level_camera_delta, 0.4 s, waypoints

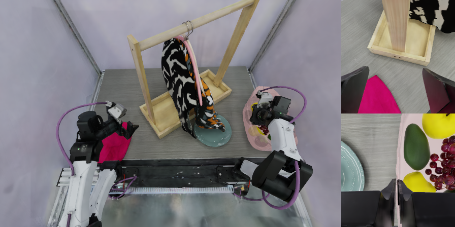R 423 732 381, 3 78 62, 100 -1 -3, 3. L -202 618 324, 60 35 72, 75 8 -66, 86. Camera 852, -2 87 50, 100 2 0

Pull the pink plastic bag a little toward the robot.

R482499446498495501497
